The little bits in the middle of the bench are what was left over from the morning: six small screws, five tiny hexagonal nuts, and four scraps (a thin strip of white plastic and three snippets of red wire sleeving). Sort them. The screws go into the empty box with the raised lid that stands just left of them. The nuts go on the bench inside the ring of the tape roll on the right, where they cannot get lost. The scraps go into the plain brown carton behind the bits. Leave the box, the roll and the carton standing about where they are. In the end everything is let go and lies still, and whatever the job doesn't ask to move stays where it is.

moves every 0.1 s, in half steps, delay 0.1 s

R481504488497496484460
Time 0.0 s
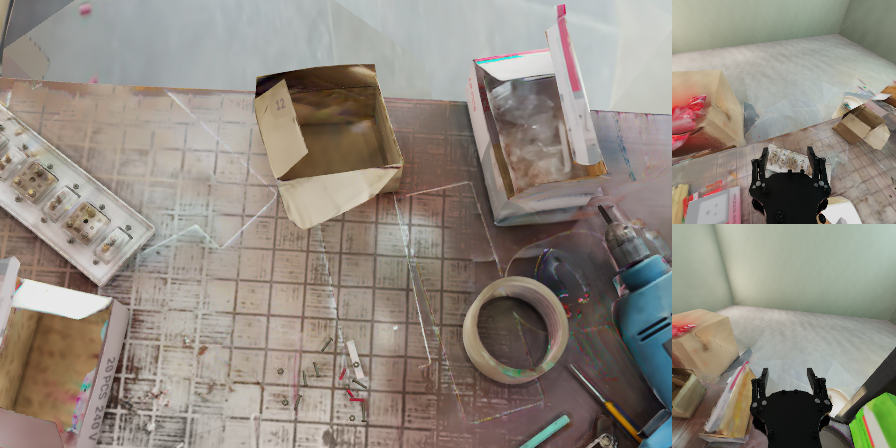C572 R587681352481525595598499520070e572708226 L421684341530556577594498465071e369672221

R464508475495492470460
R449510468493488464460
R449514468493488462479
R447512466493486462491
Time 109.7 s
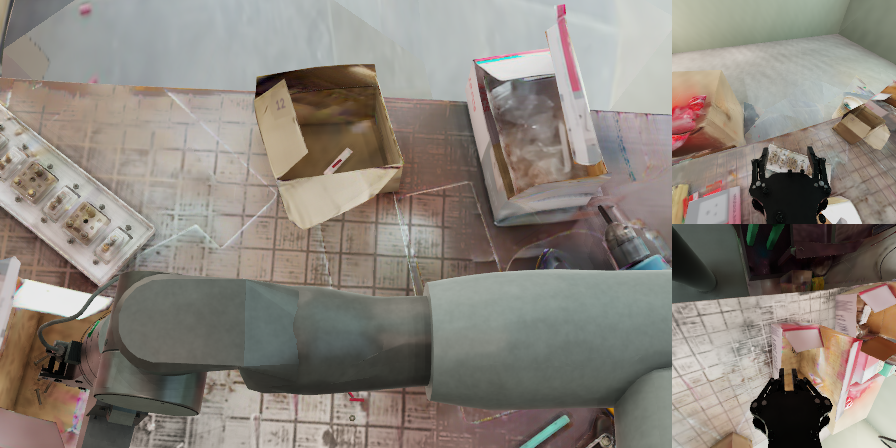C572 R448716285462592506410461518013e554655280 L421684341530556577594498465071e369672221

R576520496501502492500
R550514494
R550516496497500494500e534468499
R562520493497500492500e540462497
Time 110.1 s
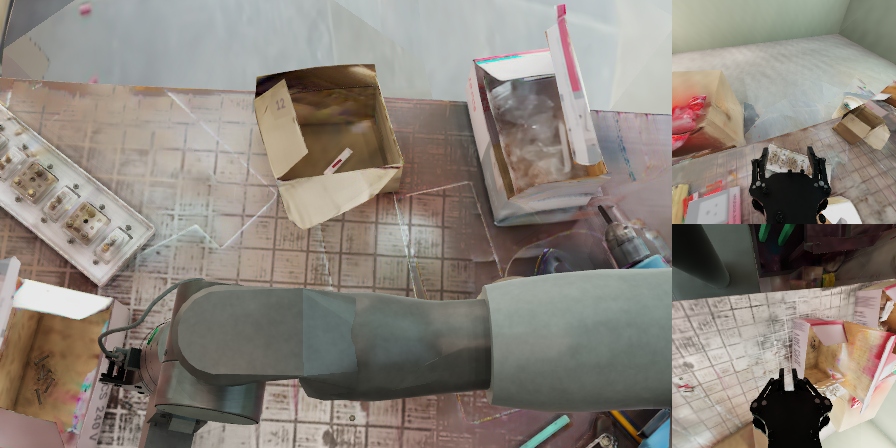C572 R459719284466594506408465519013e563651279 L421684341530556577594498465071e369672221

R570520500501500490500
R568520494499500490500
R570522494499500490500
R552516496499500492500e528474494
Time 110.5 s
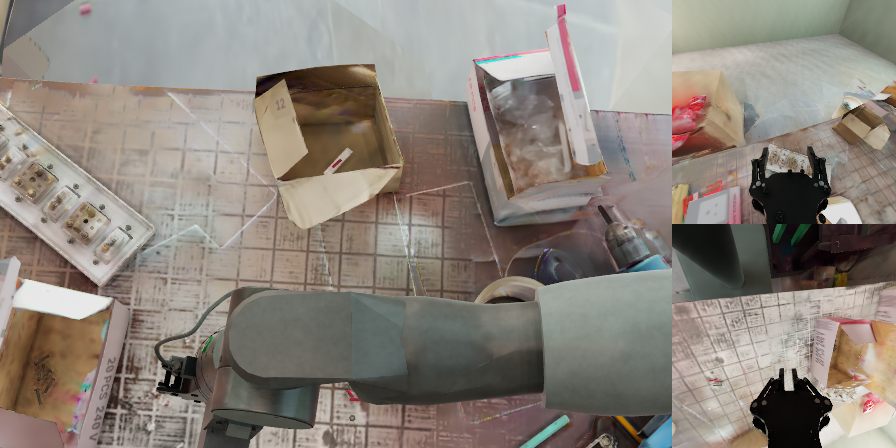C572 R472723283471596506406471519013e571647278 L421684341530556577594498465071e369672221

R552516496497500492500e524468494
R562518497499500490500
R566520496499500488500
R560518493499500486500
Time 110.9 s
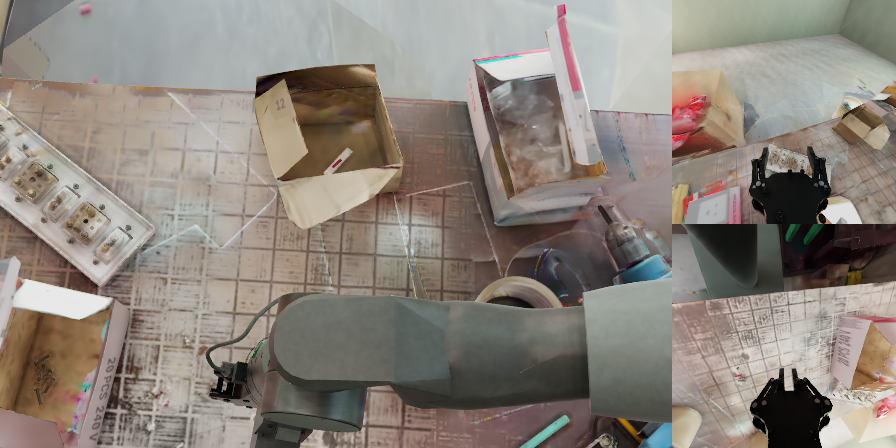C572 R485727282478598504404478519013e577642276 L421684341530556577594498465071e369672221

R552516496497500488500
R548516496497500488500e508470495
R546514496499500488500e502464498
R542512498499500488500
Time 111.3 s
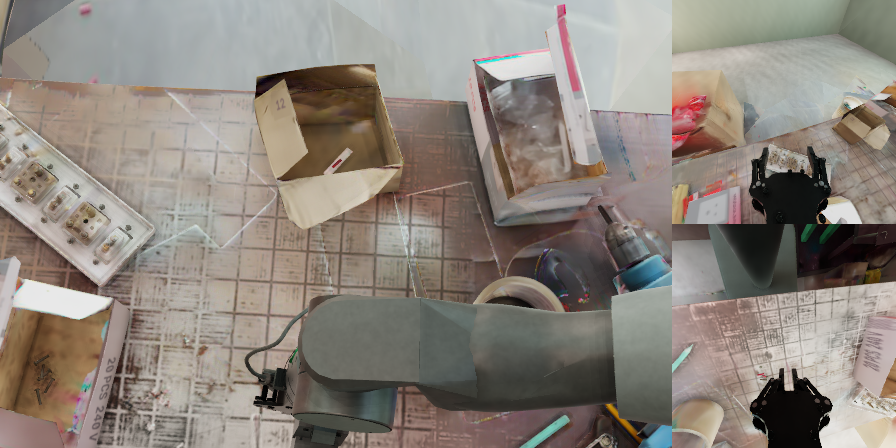C572 R494730281486599502403486519013e580640275 L421684341530556577594498465071e369672221

R536510495497500488500
R532510497497500488500
R520506500499500492500e488470503
R516506499499500494500e484464503
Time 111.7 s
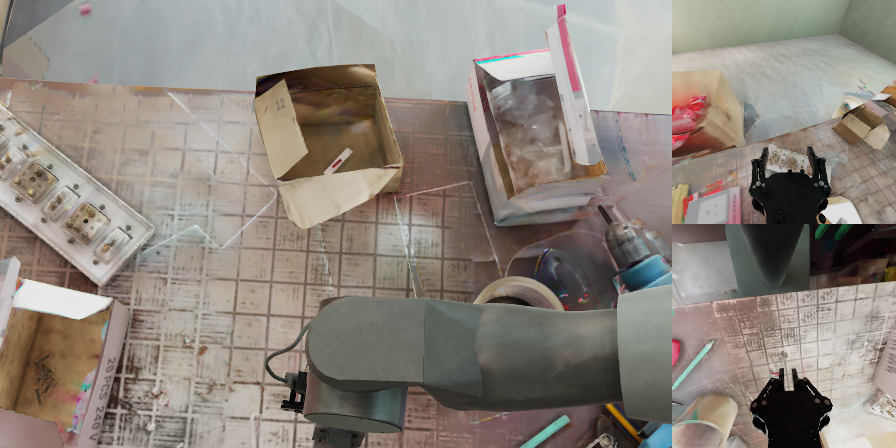C572 R500732280493600501402493519013e580637275 L421684341530556577594498465071e369672221

R518504502501500492500
R518504500499500492500
R512502499
R512504499e492476501
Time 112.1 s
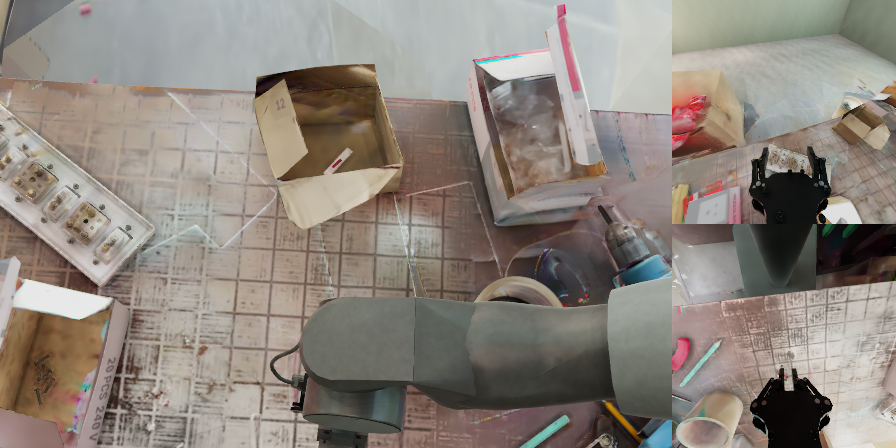C572 R503733280497600501402497518013e578632275 L421684341530556577594498465071e369672221

R516504499500502496500e492472499
R520504500
R510502499
R506500499
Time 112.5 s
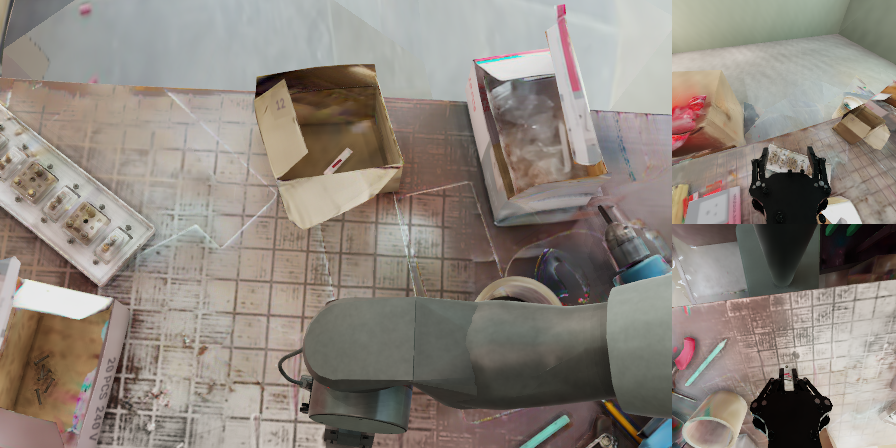C572 R505733280499600500402499519013e577629275 L421684341530556577594498465071e369672221

hold
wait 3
R502508498
R500514498
R500516498
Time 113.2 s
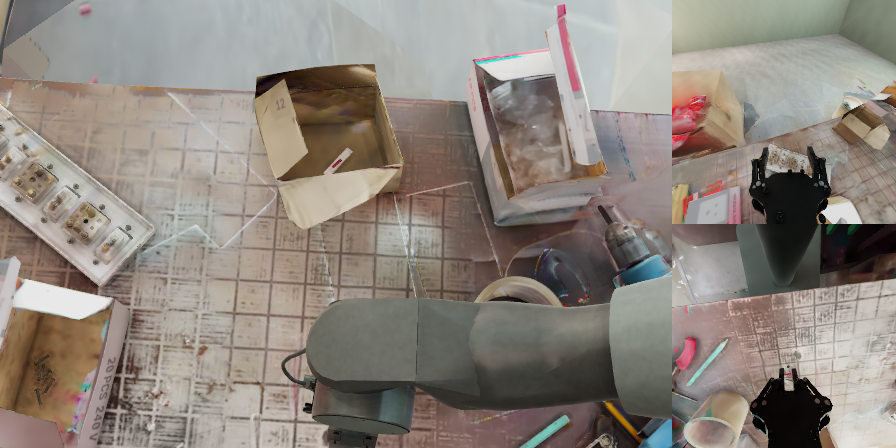C572 R506735280499600500402499519013e577629275 L421684341530556577594498465071e369672221

R500516500
R500516500e488498505
R500514500e486496505
R500508502
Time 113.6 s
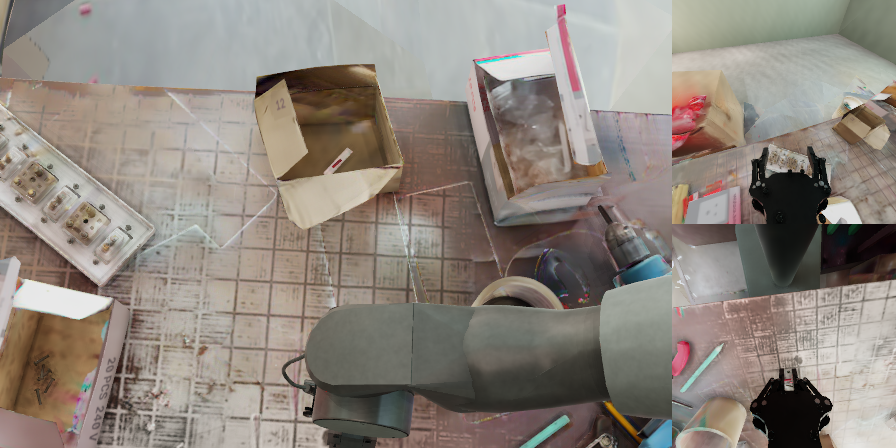C572 R505737279499600500402499519013e576630276 L421684341530556577594498465071e369672221

R500506502
R500506502
R500506500
R500506500
R500506502
R500506500
R500506500
R500506502500500500488
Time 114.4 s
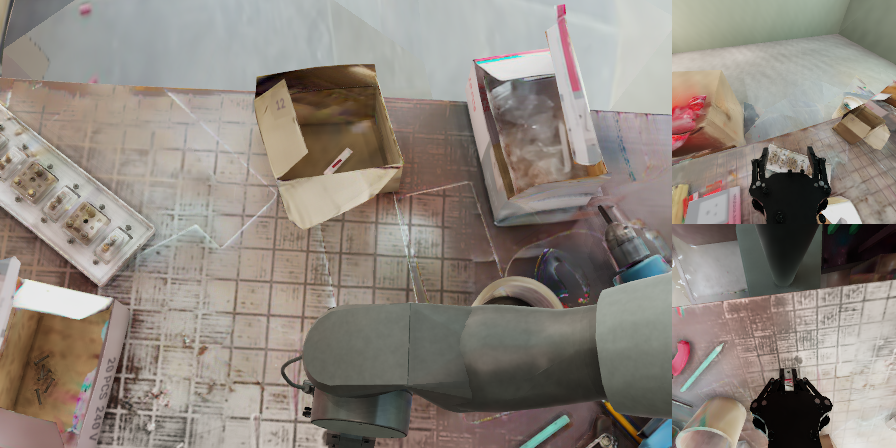C572 R505737279500600500402499519012e575629276 L421684341530556577594498465071e369672221

R500506500500500500488
R502504500500500500495
hold
hold
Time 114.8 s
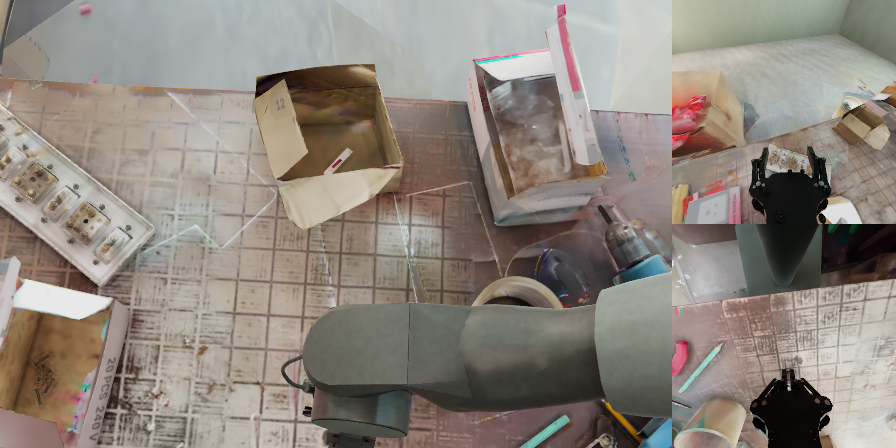C572 R505737280499600500402499519004e575629276 L421684341530556577594498465071e369672221

hold
R500472500
R500440500
R496450502
R496478504
R500496500
